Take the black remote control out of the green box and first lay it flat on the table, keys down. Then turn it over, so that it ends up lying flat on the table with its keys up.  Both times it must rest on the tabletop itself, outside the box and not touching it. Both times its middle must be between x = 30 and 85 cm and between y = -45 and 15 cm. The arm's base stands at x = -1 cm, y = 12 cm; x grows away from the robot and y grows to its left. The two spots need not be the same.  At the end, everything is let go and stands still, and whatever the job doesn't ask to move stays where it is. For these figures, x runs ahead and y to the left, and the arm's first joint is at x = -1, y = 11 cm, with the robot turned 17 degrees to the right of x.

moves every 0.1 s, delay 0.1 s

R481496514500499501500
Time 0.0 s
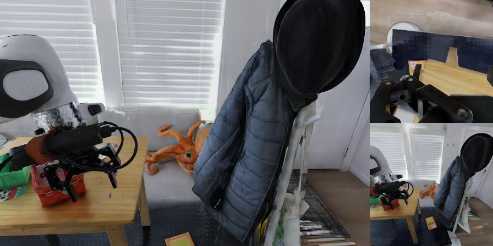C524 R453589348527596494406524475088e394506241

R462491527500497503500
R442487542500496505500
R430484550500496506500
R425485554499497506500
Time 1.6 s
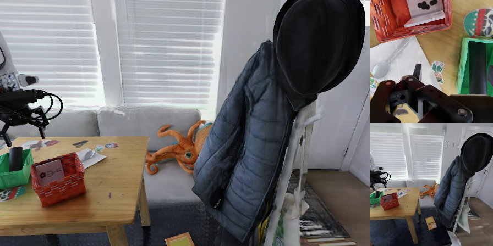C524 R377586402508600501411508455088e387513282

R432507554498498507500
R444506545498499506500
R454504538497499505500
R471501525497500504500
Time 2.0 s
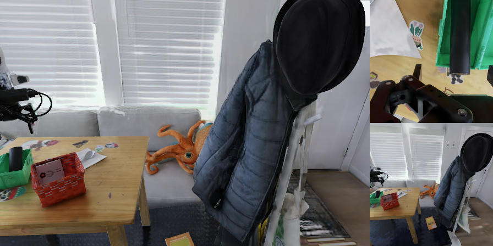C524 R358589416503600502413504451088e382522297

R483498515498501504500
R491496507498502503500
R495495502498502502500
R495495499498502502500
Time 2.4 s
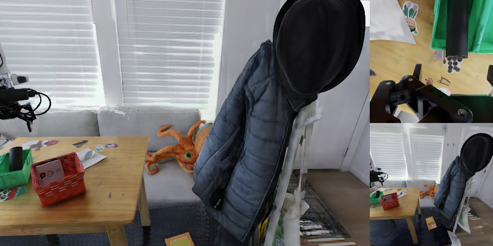C524 R353590421502600502414502450088e380528304

R495497498498502502500
R496498498
R497500499
hold
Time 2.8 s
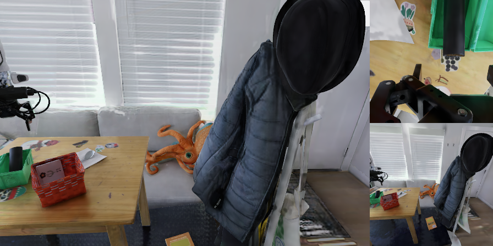C524 R352589421500600500413500451088e380528305

hold
hold
hold
hold
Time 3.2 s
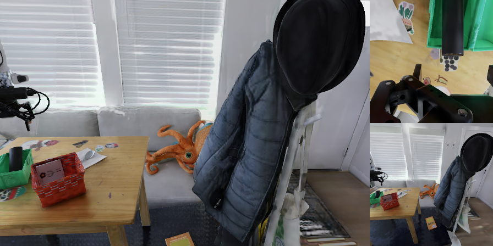C524 R352589421500600500413500451088e380529305

hold
R499514495500499500470
R498529490500499500470
R498535490500499500472
R499536490501499500482
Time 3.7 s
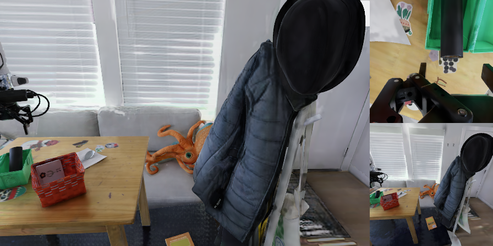C524 R351593421500600499413499451072e380529305

R501528491502500500491
R502521492
R503511492
R504504493
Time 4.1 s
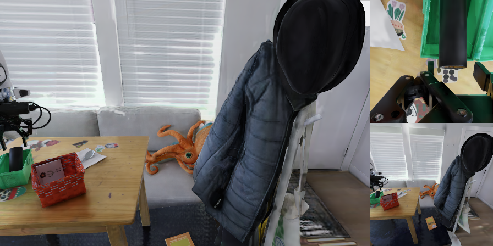C524 R350602420500600498413499451058e380529305

R504500493
R504498494
R503499494
R503499495
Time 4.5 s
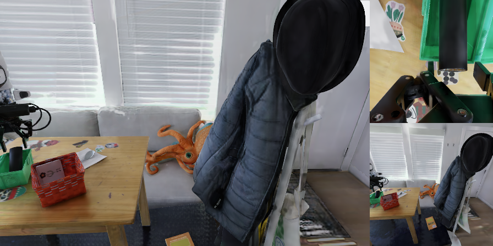C524 R350602420500600499413499451058e380528305

R503501493
R503504492
R502507493
R501507496
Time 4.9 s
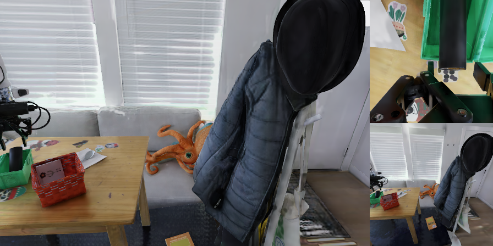C524 R351601419500600501413500451058e381526302

R501506499
R500503501
R500500502
R500499503
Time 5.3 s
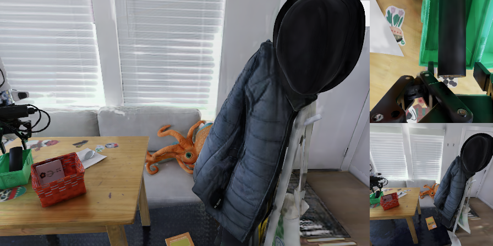C524 R351603418500600500413500451058e381525302

R500498503
R500498503
R500498503
R499498503
R499499502
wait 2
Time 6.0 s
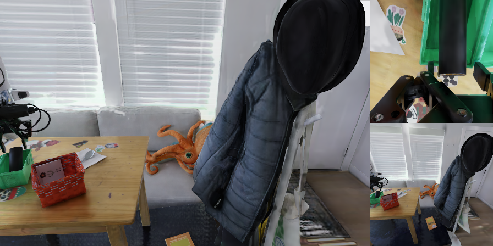C524 R351602418500600501413500451058e381525302

hold
hold
R500501501499499500460
R500501501499499500460
R500502501499499500460
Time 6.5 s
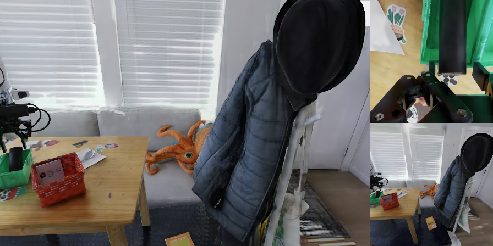C524 R351602418500600501413500451051e381525302

R500502500499499500460
R500501499499499500463
R500501499499499500464
R500495499499499500464
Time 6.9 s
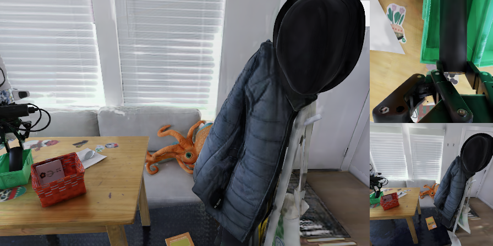C524 R351602418500600500413500451037e381526302

R500489500
R499472501
R499456502
R499445503
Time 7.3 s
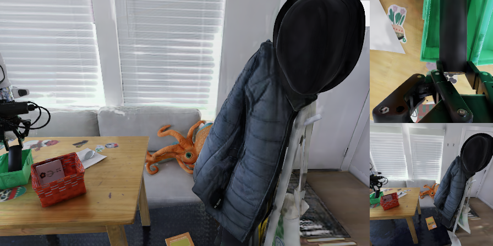C524 R351599418500600499413500451037e381526303

R498442504
R498460504
R497479504
R497494504
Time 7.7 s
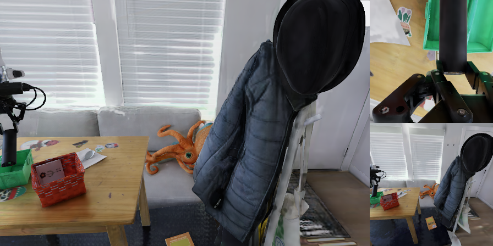C524 R351583418500600499413499451037e380527303

R497501504
R498501503
R498499502
R499497500
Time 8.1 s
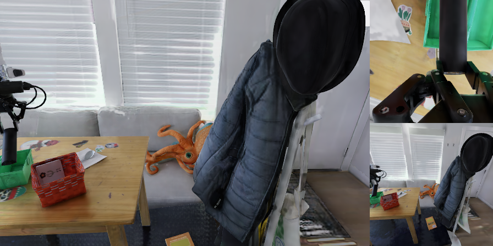C524 R351584419499600499413499451037e380528305

R499497499
R501498499
R502499499
R503500499
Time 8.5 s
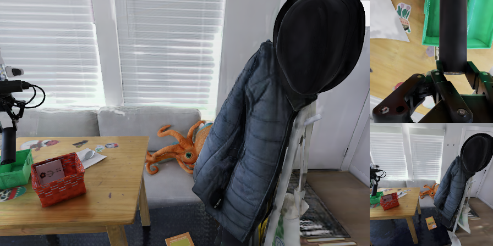C524 R350583419499600499413499450037e380528305

R503500499
R502500499
hold
hold
hold
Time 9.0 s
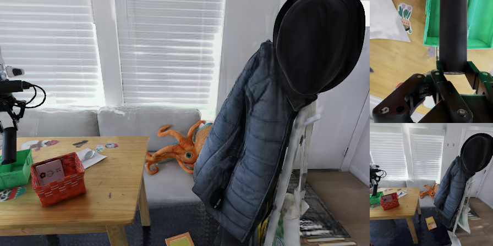C524 R350583420500600500413499450037e380528305

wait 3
R522500489497519501490
R542501480495539501490
R561501471492556502490
R570501464491566504490
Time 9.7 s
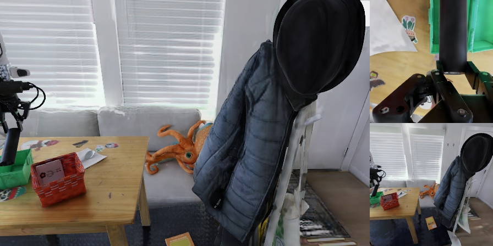C524 R357583418500600497405500469037e381527303

R572501459490570505490
R570502457490572505490
R567503456490572506490
R564504457491572506490
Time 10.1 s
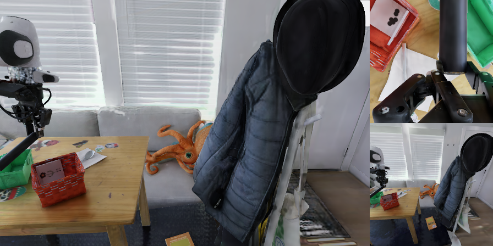C524 R381583409493599490407497536036e389521296

R562504458492571507490
R561504461495571508490
R560503464498569509490
R558503465501568510490
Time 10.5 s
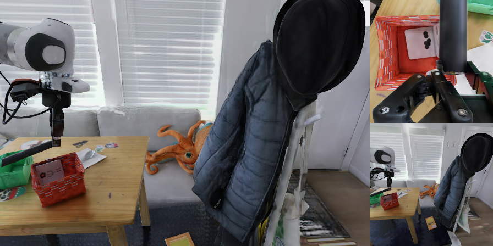C524 R404583398481598491453499588036e395515286

R557503466502567511490
R556502466503567511490
R555504467503566511490
R554505468503566511490
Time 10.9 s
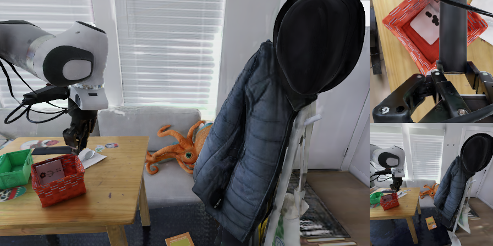C524 R426583389472596508518497598036e399510273

R550519472504565510490
R547531475504565508490
R534554480503559506490
R522571485503553505490
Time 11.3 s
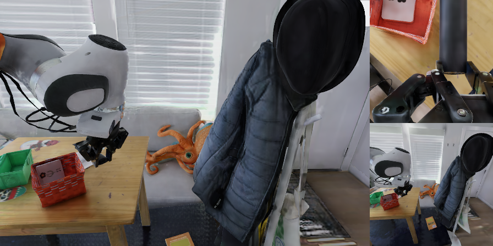C524 R445589380477593528574498568036e400507260

R510572491502542503490
R505566495502533502490
R501548499502521501490
R500534504502513501490
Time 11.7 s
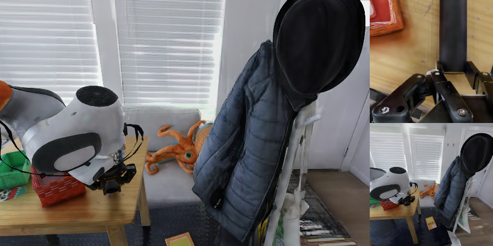C524 R450610376487593535594500534036e400507258

R501518506502508500490
R501507508502506500490
R501500509502504500490
R501498509502504500490
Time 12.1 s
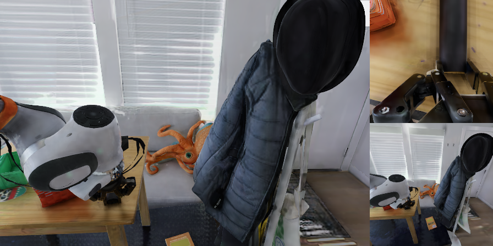C524 R450617375489593536596500528036e400507260

R501498509502504500490
R501498508502503499490
R501499507
R501500504
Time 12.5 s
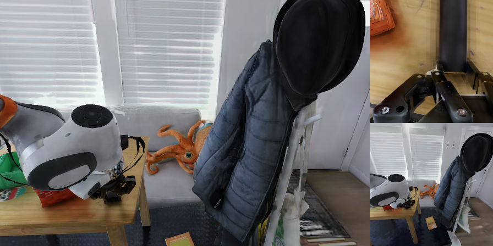C524 R450616376490592538596500527036e400507260

R501501502
R502501500
hold
hold
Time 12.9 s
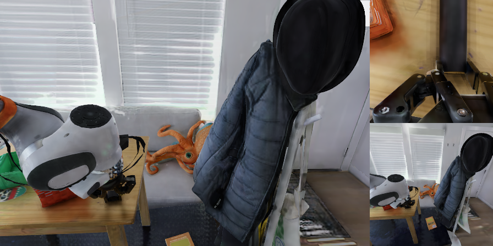C524 R450617377491592538597499525036e400507261

hold
hold
hold
R499499501500500500540
R500499501500500500540
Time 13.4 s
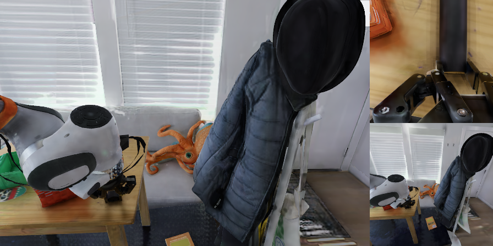C524 R451617377491592538597499525036e400507261

R500499501500500500540
R500499500500500500540
R499498503506500502536
R499497505513500504527
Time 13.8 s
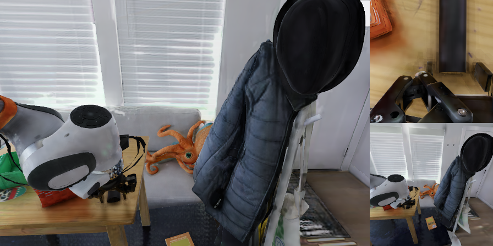C524 R451617377491592539597499525065e400507261

R498498506519499505519
R498501502521498505510
R497503500521498504500
R497503500521498504500
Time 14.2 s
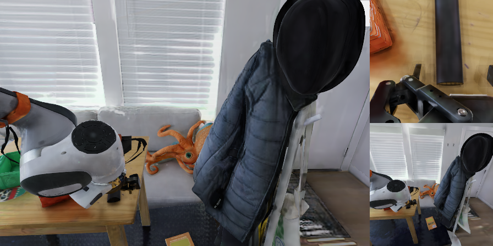C524 R450615381485582555597502523088e400507261

R496503501521498503500
R496503501522497503500
R496503500515497502500
R497503499509497501500
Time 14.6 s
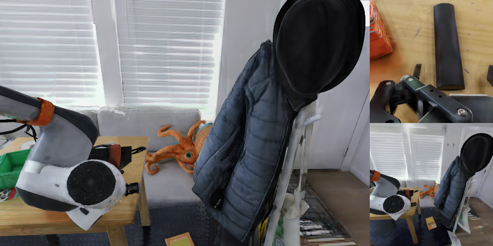C524 R450615382483567572597501523088e401507261

R496502499504497500500
R494501499502497500500
R495501499501497500500
R495501498501497500500
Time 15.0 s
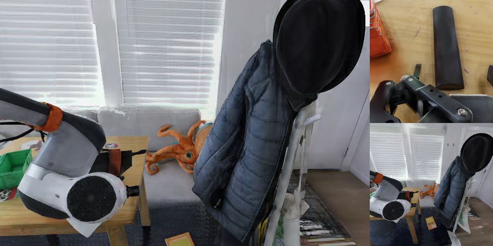C524 R450616382482564575597500523088e401507261

R497501498
R498502498
R499501498
hold
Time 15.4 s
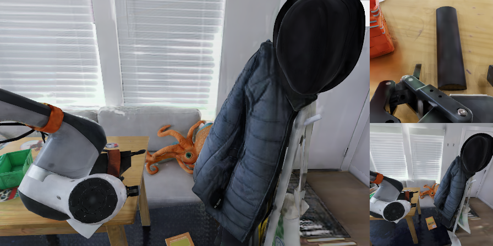C524 R450616382481563575597500525088e402507261

hold
hold
hold
R499501499500499500460
R499502499500498500460
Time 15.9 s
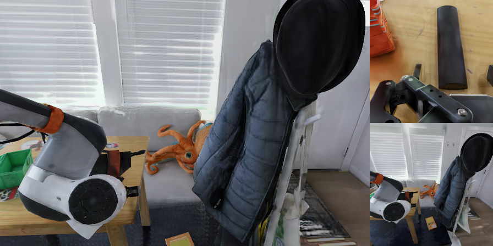C524 R449616382480563575597500525087e402507261

R499502499500498500460
R501502499500499500460
R501502499500499500460
R501502499499499500460
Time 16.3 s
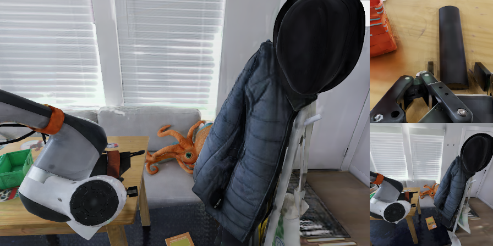C524 R449616382479563575596500527054e402507261

R501502500499500500460
R501502500499500500460
R501486502499500500463
R500470504499500500463
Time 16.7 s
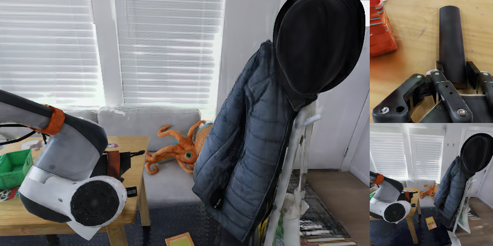C524 R449616381479563575596500527037e402507261

R499448507499500500463
R498428510
R497423511
R497426509502502500490
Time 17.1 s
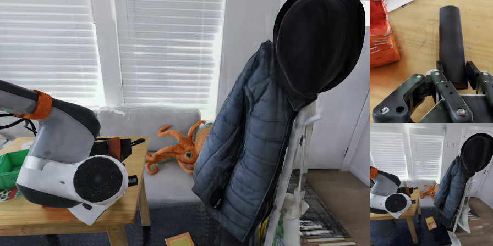C524 R449606383477564573596500529037e401507256

R498449505502503500490
R500470501
R501486500
R501493499
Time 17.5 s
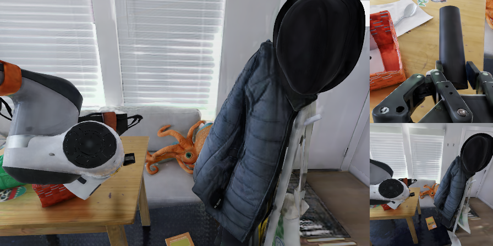C524 R448592385478562575596499529037e400506249

R501495500
R501494500
R501494500
R501495500
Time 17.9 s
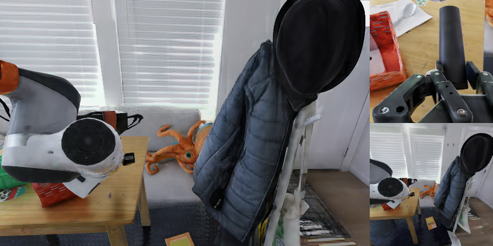C524 R448591385478563575596500528037e399506249

R501496500
hold
hold
hold
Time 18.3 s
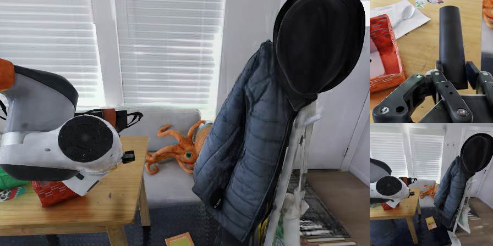C524 R448590385479563575596500527037e399506248

R500502500
R500502500
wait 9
R499498503506488485490
R499496507512476469490
R498494510517467457490
R496492513520463452490
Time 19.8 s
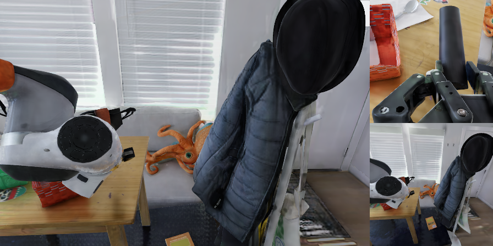C524 R448590385480563575590481539037e399506248

R496491513521463452490
R498492511517472464490
R499492511517472463490
R500491512519470458490
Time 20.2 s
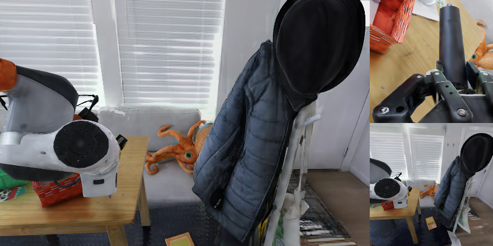C524 R447589387480559578554440559037e400506248

R499489515522466451490
R499489516522466450490
R500490514517474461490
R501490515518474460490
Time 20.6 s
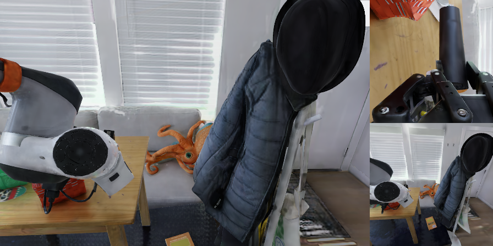C524 R446587389479554582501417555037e400506248

R501491516520472455490
R500491518522470451490
R501493516517477461490
R500493516518476459490
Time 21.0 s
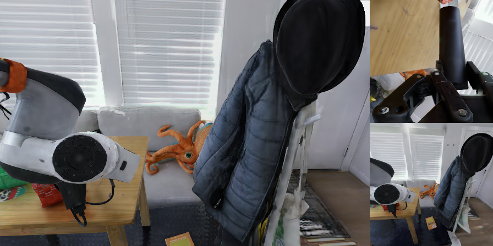C524 R445586391479549584453419535037e401506249

R500492517520473454490
R499492518522472450490
R501493516518478460490
R501493516519478458490
